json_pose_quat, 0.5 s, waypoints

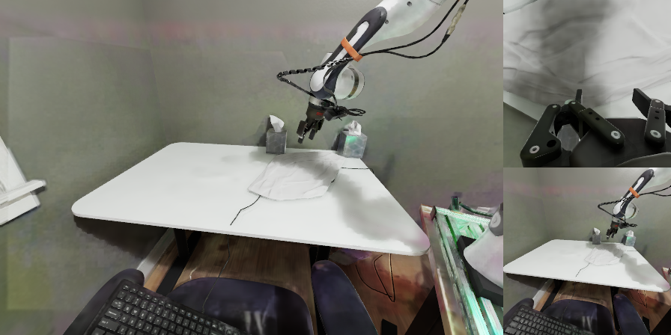R 559 -319 167, 23 -9 -97, 30 95 -1, 77. Camera 301 544 440, 48 -77 -42, -85 -53 1
{"arm": {"position": [0.559, -0.319, 0.167], "rotation": [0.123, 0.151, 0.981, -0.025], "gripper": 0.077}}

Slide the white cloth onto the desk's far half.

{"arm": {"position": [0.574, -0.353, 0.082], "rotation": [0.128, 0.156, 0.979, -0.019], "gripper": 0.073}}
